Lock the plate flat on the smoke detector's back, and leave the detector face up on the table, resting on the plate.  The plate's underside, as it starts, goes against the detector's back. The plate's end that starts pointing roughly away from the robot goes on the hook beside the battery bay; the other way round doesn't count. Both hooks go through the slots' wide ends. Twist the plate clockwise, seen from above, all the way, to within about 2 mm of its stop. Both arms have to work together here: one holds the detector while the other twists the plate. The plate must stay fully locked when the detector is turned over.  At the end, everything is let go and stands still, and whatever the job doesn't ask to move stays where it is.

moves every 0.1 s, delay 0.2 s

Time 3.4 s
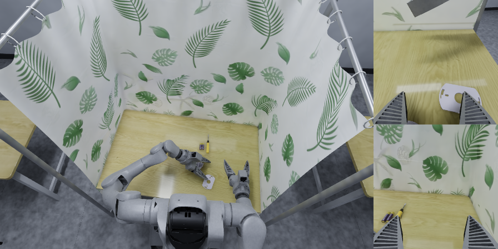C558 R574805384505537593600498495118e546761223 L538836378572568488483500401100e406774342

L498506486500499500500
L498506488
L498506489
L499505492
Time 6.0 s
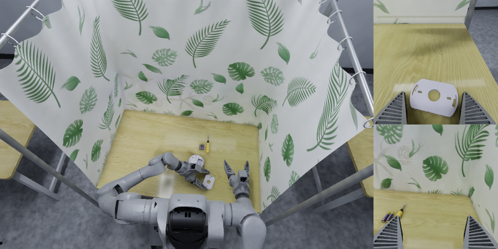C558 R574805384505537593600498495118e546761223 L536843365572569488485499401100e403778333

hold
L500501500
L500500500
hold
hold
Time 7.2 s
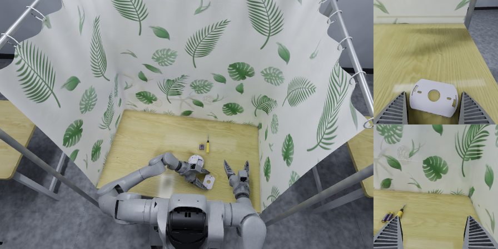C558 R574805384505537593600498495118e546761223 L537844365572569488485499401095e403778333

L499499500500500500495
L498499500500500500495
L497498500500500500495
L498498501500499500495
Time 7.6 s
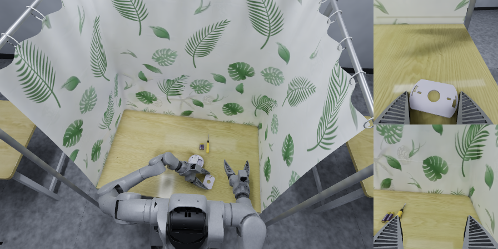C558 R574805384505537593600498495118e546761223 L537844365572568488484499401088e403778333

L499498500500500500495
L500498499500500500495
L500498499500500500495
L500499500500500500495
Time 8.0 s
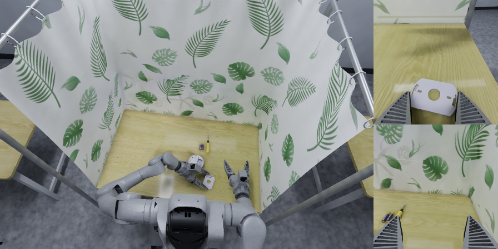C558 R574805384505537593600498495118e546761223 L536843365572569489485499401083e403778333

L500499500500500500509
hold
hold
hold
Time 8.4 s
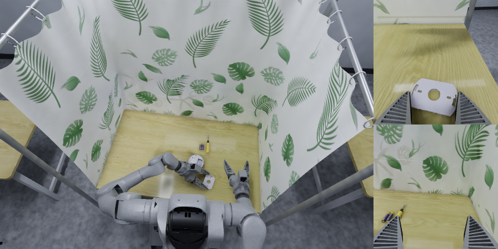C558 R574805384505537593600498495118e546761223 L536843365572569489485499401083e403777333

L500494500
L500488500
R498501500 L498477500
R496502500 L496468500501501500500
R485507501500497500500 L484463501504503500500
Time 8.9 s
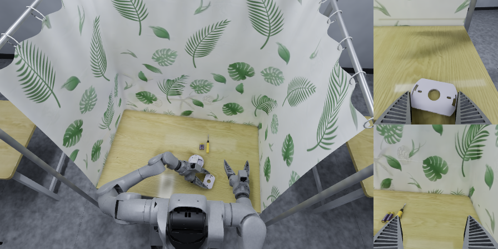C558 R574805384505537593600498495118e546761223 L536840365572569489485499401083e402776333

R474511501500494500500e513500498 L474462502506504500500
R460517502500492500500e517503499 L460465501509506500500
R451520503500490500500 L451466500511507500500
R447522503500489500500 L448471497511508501500
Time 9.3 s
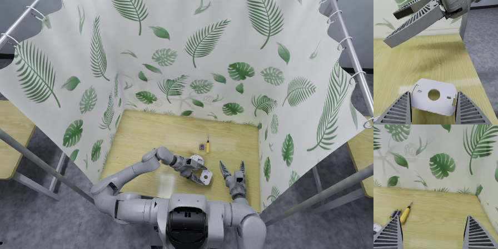C558 R565809384500538593600499500118e549761222 L528824367572569491481506402083e395769332

R447521503500489499500 L449474495510508501500
R446522504500489499500 L453478494509507501500e475447462
R444523504500489500500 L458483492507506501500e484457463
R446523504500489500500 L464488492505505501500
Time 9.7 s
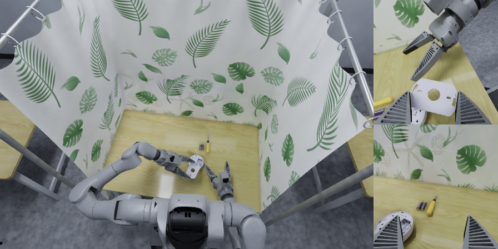C558 R543818385486539591599499515118e554765224 L509807370573569496472524407083e381752319

R450522504500490500500 L471492490503505501500
R462516504500492499500 L481495492501504500500
R475511503500494499500 L487496496501502500500
R488505502 L493498499
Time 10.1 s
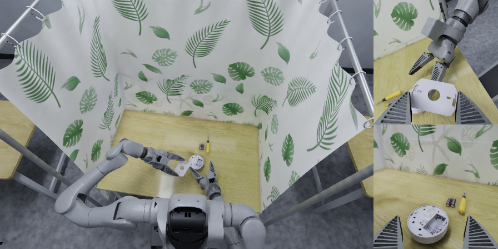C558 R522827387473539588596500529118e557772229 L495800370572569498466533412083e377742307

R496502501 L498502499e499496497
R498501500 L499502500e499495499
R498501500
R499501500
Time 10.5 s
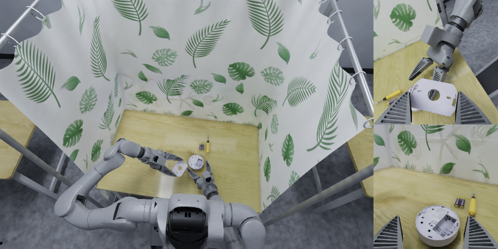C558 R518829388470539587595500533118e557775231 L492799369572570498465533413083e377742305

hold
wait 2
R501505502
R502508505
R503511509
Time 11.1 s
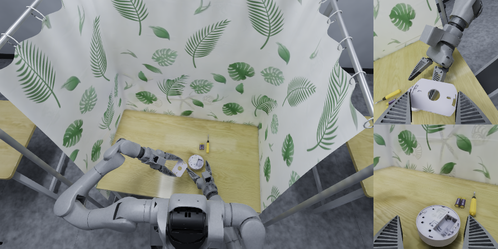C558 R517830388470540587594499533118e557776231 L492799369572570498465533413083e376741305

R503511512
R503509511
R501506509
R500505508
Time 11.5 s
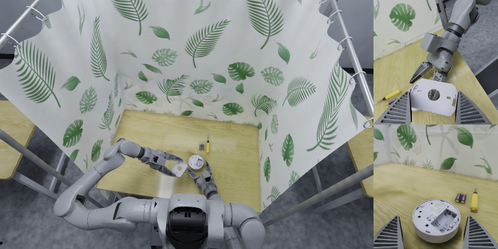C558 R518836390470541586594499534118e557779234 L492799369572570498465533413083e376741305

R500504507
R500502506
R500501506
R500500505
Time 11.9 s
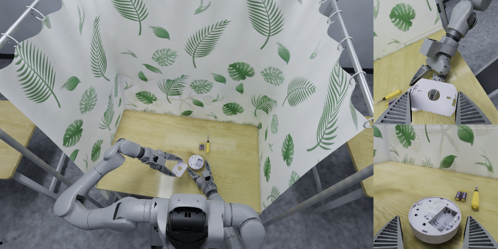C558 R518839392470540586594499534118e557781236 L492799369572570498465533413083e376741305

R499500504
R499501504
R499501505
R499499504
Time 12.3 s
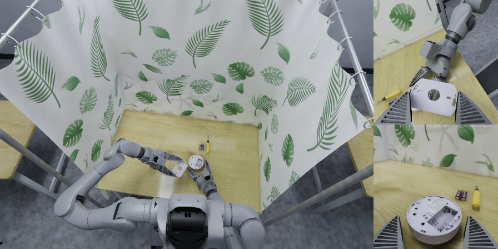C558 R518840393470540586594499534118e557782238 L492799369572570498465533413083e376741305

R499497502501501501460
R499497502500501501460
R500497501500501501470
R501497501500501501470
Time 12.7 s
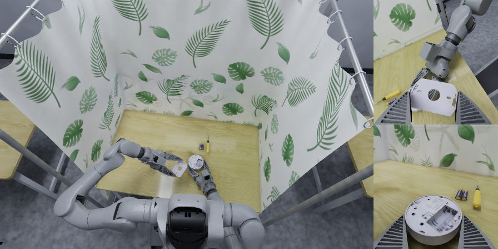C558 R518841394470540587594499533099e556783238 L492799369572570498465533413083e376741305

R500498501501500501470
hold
hold
hold
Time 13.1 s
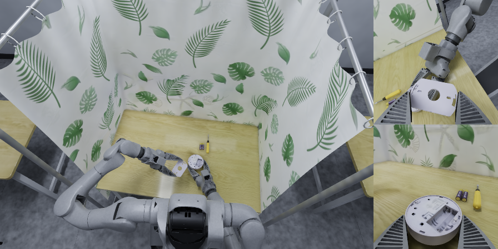C558 R517841394470540587594499533099e556783238 L492799369572570498465533413083e376741305

hold
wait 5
R500495500
R500489500
R498483499501499498490 L499501500502501500500
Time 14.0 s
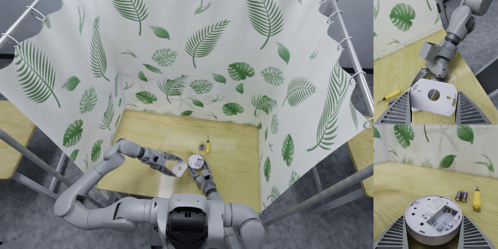C558 R518840395470539587594499533099e556783238 L492799369572570498465533413083e376741304

R495479498503497497490 L498502500504501500500
R487482496509492494490 L495506501507502501500e499500489
R481487494513489491490 L494508499509504501500e499500485
R476491492516486489490 L492512498511505501500
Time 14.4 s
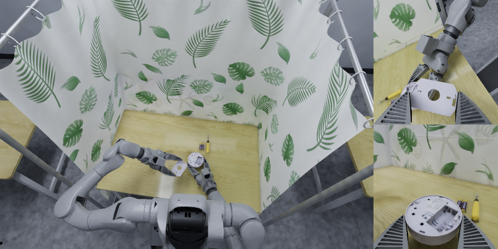C558 R516832395468536588593495536099e559782237 L492799370572569500464537414083e376743303

R475492494518485488490 L491511499513505501500
R474492495519484488490 L491510498513505501500e501503478
R474492496519484488490 L491510498513506501500e500497479
R475492496519485488490 L490515496512506501500
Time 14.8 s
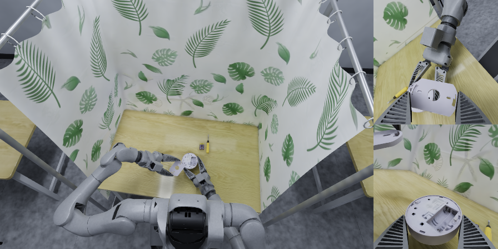C558 R507829392456523587582471550099e569783239 L488802371571570508458552425083e377745295

R475491496519485488490 L490512498513505501500
R475491496519484488490 L491510499514505501500e503503478
R475491497519484488490 L491510500514505501500e502500480
R476491498519485489490 L491513497512505501500
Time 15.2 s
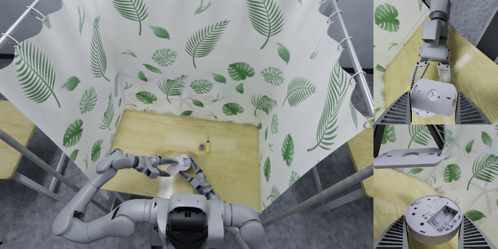C558 R497827389440511579562445555099e578788247 L484806372571568516452565440083e377747287

R476490498519486489490 L491511500512504501500
R482492499515489491490 L493511506509503501500
R487493500511492494490 L496512511507503500500
R492495500506496497490 L499513516504502500500
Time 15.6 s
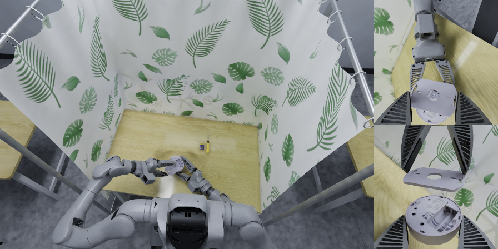C558 R487824387426505567540423550098e584792258 L481810372572565523448573456083e378749281

R496496501503498499490 L501513519
R498498501 L500509517
R498499501 L498506514
R498498500 L498503508
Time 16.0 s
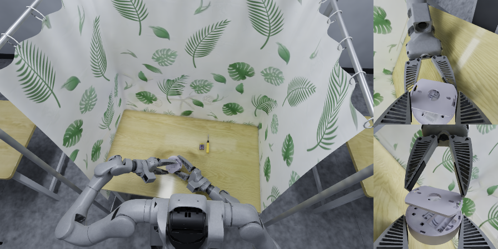C558 R485823387423503563534418546098e586793262 L482815377574563524448576460083e378751286

R498498500 L498502504
R499498501 L499501501
L499502501
L499502501
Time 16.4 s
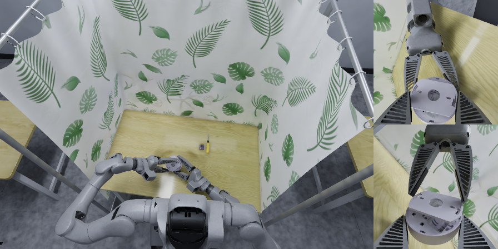C558 R485823387422503563534418546098e586793262 L482816380573563525448576461083e378751288

L499502501
hold
hold
hold
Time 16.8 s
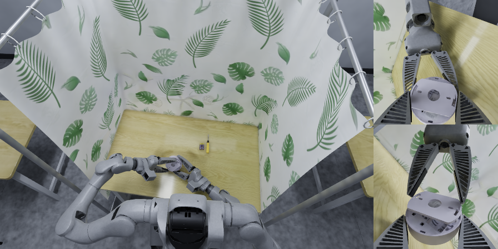C558 R485823387422503563534418546098e586793262 L482816380573564525447575461083e378751288

L501501501
L502502503
L502502504
L501502504499499500500
L500502503
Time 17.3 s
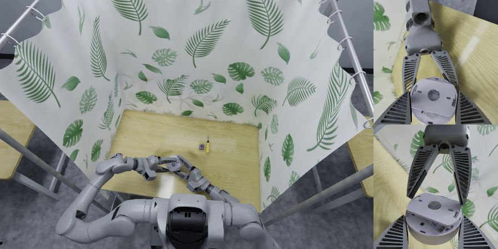C558 R485823387422503563534418546098e586793262 L482817381573564525447575461083e378751289

L500501502
L501501501
L501500501
L500501502
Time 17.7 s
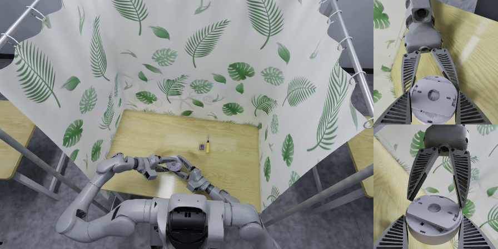C558 R485823387422503563534418546098e586793262 L482818382573564525448575460083e378751290

L500501502
hold
L500500502
hold
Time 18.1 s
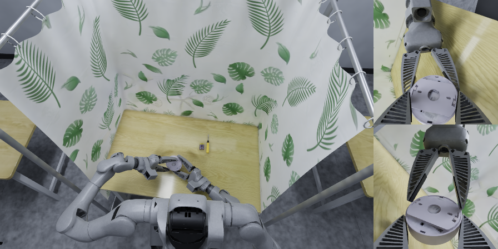C558 R485823387422503563534418545098e586793262 L483818382573564525448575460083e378751291

hold
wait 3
L500500501501501502507
L500500501501503504500
L500500500501504507500
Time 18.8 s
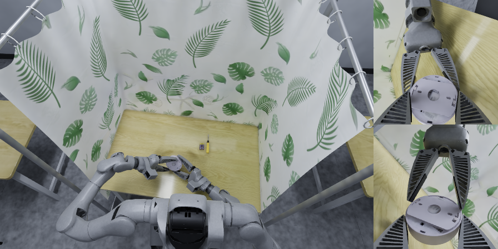C558 R485823387423503563534418545098e586793262 L483818382573564525447575460083e378751292

L500499500501505508500
L500499500501506508500
L500499500502506508500
L500498500502505508500e500496514
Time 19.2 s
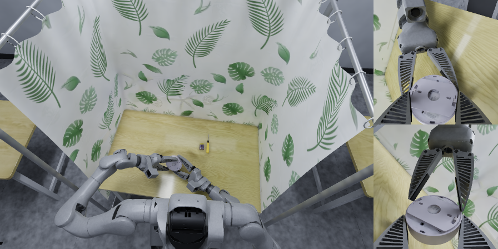C558 R485823387423503563534418545098e586793262 L483818382568570522439571465083e377747297

L500498500501505508500e501501513
L501497501502504506500
L501497502502504506500
L501499501501504505500
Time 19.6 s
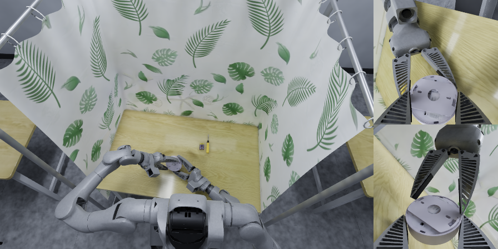C558 R485823387422503563534418546098e586793262 L483818382562577519429564471083e377745303

L500498501501504505500e501501510
L500498500501502503500e501507504
L501497501
hold
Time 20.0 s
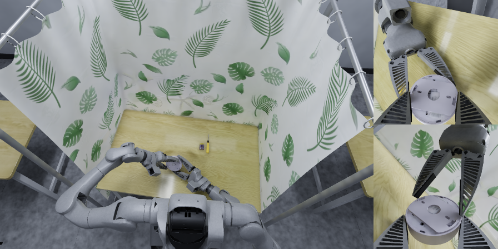C558 R485823387422503563534418546098e586793262 L483818383557580517423559475083e377743308

hold
hold
L501500499500500500516
L501500499500500500516
L500500499500500500510
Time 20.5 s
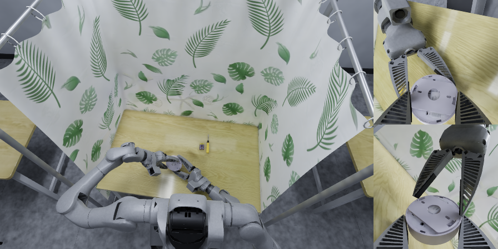C558 R485823387422503563534418545098e586793262 L483818383557581517423559476086e377744308

R501502500
hold
hold
hold
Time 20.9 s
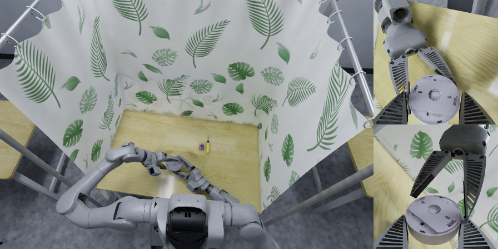C558 R484823387422503563534418545098e586793262 L483818383557580518423559476097e377744307

L498498499
L497495497
L495488491
L492483486
R501500501501501499490 L491482483497499498500
R501499501503501497490 L491481483495497497500
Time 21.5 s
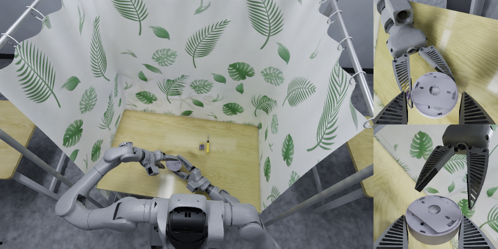C558 R484823387422503563534418545098e586793262 L480813382556581519423559476097e377743304

R503496502510502493490 L494485490492492496500e498486487
R505494504515504489490 L497489497488487495500e497481493
R506492505518505486490 L498496500484483494522
R507490505520505485490 L498496507484481493522
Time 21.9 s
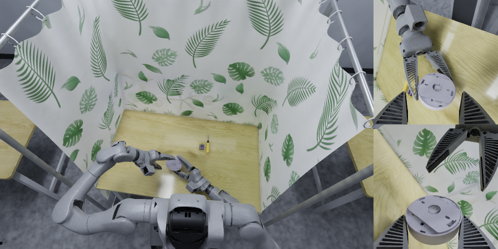C558 R485823387424503565528411537098e586793261 L477805379558580518428560465097e376742298

R508490505521505485490 L499495510484480492512
R507491505521505485490 L499494510484479492500e499488500
R505490504521504485490 L499494510484479493500e499487501
R506489504521504485490 L500498507483480493500
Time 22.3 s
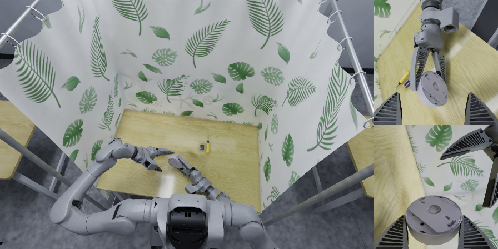C558 R488820389429502570506401509098e586791257 L476803382561577516448555435118e376739298

R506490505521505485490 L501495509484480493500
R506490505521505484490 L501494510485480493500
R507491506520506483490 L502495509485480492500
R507491506519507483490 L504496509485480492500
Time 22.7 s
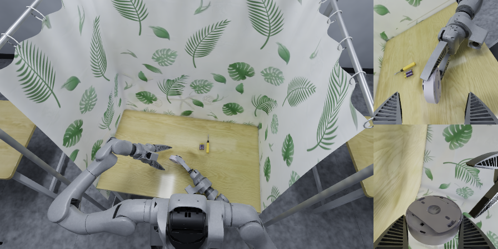C558 R490817391433497574481404479098e585790255 L476801385564575516475540412118e375736298

R507492506518507483490 L505496508484480492500
R507492507517507482490 L506498506484480492500
R507492507517507482490 L506498507485480492500
R507491507518507482490 L506498506484480492500e501516506
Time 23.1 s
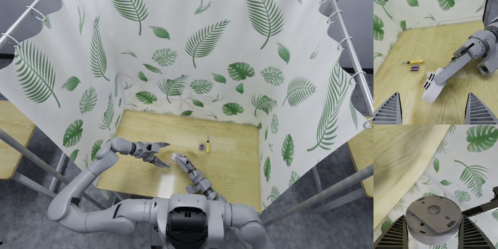C558 R493814393438495578454422458098e582790253 L478799388568571518506519402118e376736300

R507491507518508482490 L505498507484480492500e502522507
R507490508518508482490 L506492511486480491500
R506490508517507483490 L506494509487481492500
R506490508516506484490 L505496508487482493500
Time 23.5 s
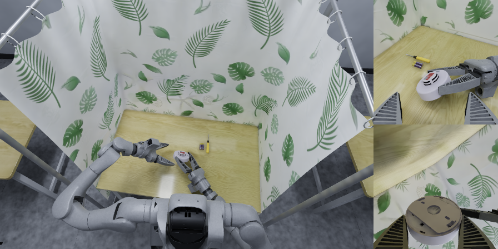C558 R496812395444492583430450448098e579790252 L481800389570568521535493407118e376741302

R504491506512504489490 L503496506491487495500
R504492505508503493490 L502495506494491496500e499493502
R503494504505502496490 L502497502497496497500e497484499
R501495503e504501504 L497502502
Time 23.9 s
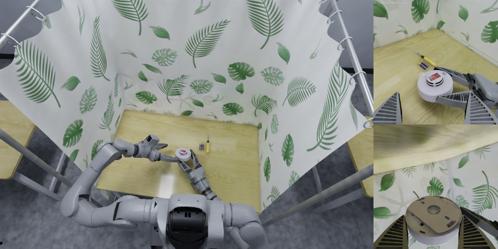C558 R498810397448488585419475447098e577792253 L483798391570566526553475419118e378749305

R501495502e505501504 L499502499
R499496501
R499496501
R499496501
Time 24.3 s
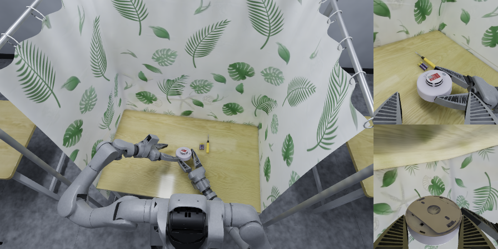C558 R499810398449488585418479447098e578792254 L483798392571566526555473421118e377746305

R499497500
R500498500
hold
hold
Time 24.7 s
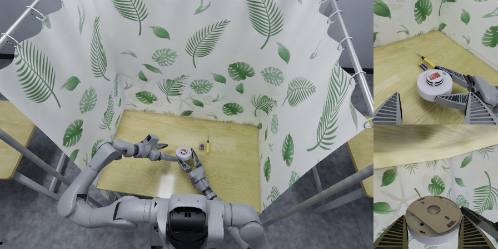C558 R499809398449487585418479447098e578792254 L483798392571566526555473421118e377746305

hold
L506505503
L512510505
L518513508e500489516
L521514509e500490519
L517513509500499500500
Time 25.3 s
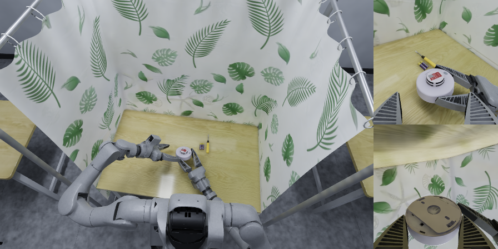C558 R499809398449487585418479447098e578792254 L487802393571566526555472421118e377746307

L514508509
L512505508
L511503507
L509503506
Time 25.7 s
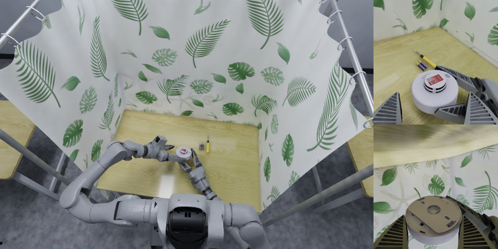C558 R499809398449487585418479447098e578792254 L493809395570566526555472422118e378745313

L507502505
L505501504
L504502503
L504503503
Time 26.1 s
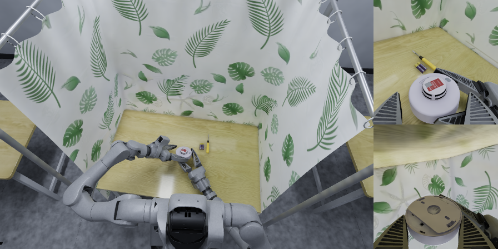C558 R499809398449487585418479447098e578792254 L496810397571566526555472422118e379747316

L504503502
L504503503
L504502502
L502500502500500500460
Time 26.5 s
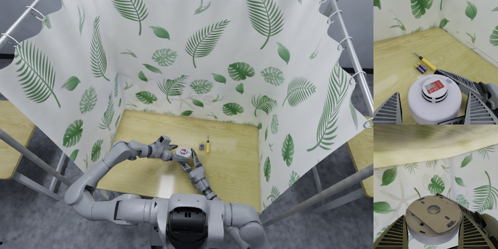C558 R499809398449487585418479447098e578792254 L498812397571566526555472422118e380749318

L501500500500500500460
L500501499500500501469
L499501500500500501472
L499501500500500500472
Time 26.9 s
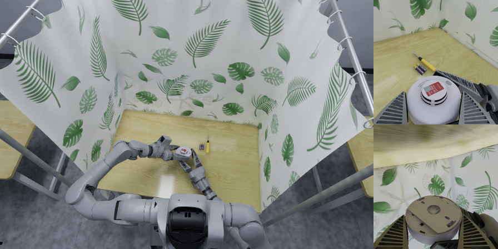C558 R499809398449487585418479447098e578792254 L499812398571566526555472421097e380749318

L499501500500500500472
hold
hold
hold
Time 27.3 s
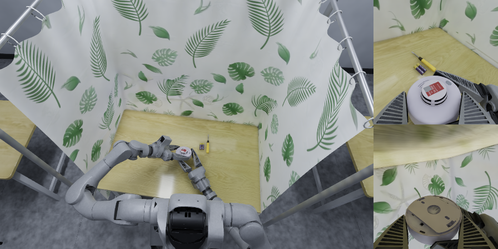C558 R499809398449487585418479447098e578792254 L499812398571566526555472421097e380749318

hold
R500500500500500500523
R499500500500500500523
R500500500500500500520
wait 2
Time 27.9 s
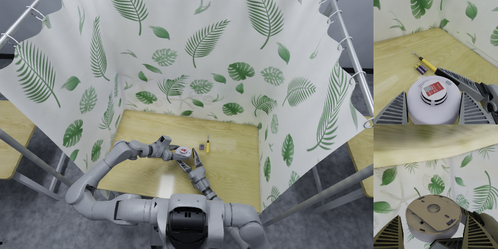C558 R499809398449487585418479447117e578792254 L498812398571566526555472421097e380749318

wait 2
R501501499
R502501497
R508503487
R515505477
R518506472e522484486 L500506503503499500490
